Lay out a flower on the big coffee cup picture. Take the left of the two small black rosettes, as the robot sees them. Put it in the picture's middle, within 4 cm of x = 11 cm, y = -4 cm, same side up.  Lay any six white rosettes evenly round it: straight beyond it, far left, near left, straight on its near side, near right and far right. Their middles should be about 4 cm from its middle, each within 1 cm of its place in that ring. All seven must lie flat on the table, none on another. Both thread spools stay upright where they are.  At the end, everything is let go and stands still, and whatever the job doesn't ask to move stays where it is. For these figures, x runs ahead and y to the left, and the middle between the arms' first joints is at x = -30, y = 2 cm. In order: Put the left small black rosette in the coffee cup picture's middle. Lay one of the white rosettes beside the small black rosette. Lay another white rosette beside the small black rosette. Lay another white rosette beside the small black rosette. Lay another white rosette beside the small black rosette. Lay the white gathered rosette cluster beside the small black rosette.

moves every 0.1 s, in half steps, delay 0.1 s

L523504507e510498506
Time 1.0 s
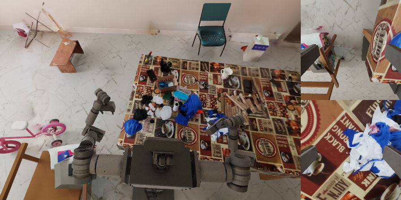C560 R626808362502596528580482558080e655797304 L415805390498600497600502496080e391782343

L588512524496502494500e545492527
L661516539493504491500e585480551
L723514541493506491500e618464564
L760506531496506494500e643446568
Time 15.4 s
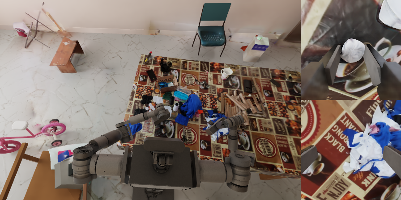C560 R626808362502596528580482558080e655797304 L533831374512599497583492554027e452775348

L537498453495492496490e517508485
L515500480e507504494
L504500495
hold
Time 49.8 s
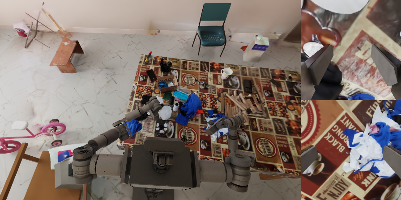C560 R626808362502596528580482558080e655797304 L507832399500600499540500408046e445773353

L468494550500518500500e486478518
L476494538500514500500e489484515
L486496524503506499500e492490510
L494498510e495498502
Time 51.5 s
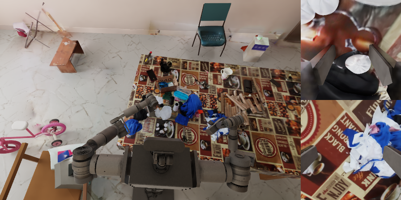C560 R626808362502596528580482558080e655797304 L503837407501600500530499405040e442770356

L500502500499500502481
L502500501500500500494
hold
hold
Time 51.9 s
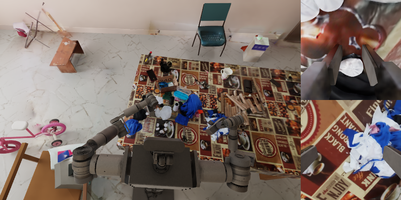C560 R626808362502596528580482558080e655797304 L502837408500600500531500405023e442769356

hold
L499488502
L498478504
L498464504
L499452502
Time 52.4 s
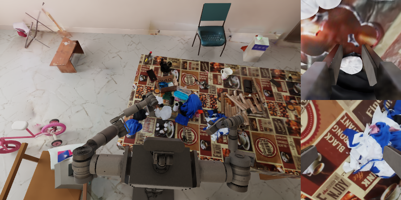C560 R626808362502596528580482558080e655797304 L502834407500600499531499405023e442769357

L501470503
L503492503
hold
hold
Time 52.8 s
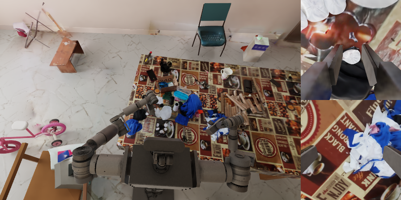C560 R626808362502596528580482558080e655797304 L502830407500600500531500405023e442767358

L500500500500500500491
L500500500500500500491
hold
hold
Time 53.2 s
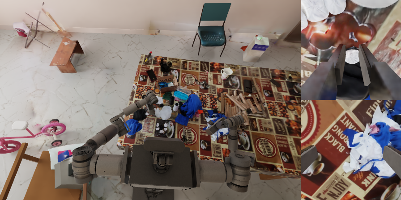C560 R626808362502596528580482558080e655797304 L502830407500600500531500405015e442767358

hold
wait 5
L500500500500500500534
L500500500500500500534
L500500500500500500514
